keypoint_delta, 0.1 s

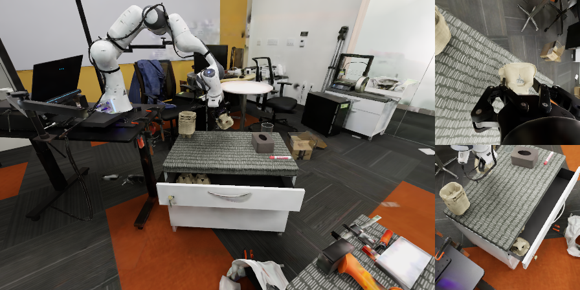R 40 448 1221, 24 89 38, 85 -38 36, 72. Camera 598, 0 47 88, 100 0 0

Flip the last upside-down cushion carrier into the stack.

R465469492488481547488486526
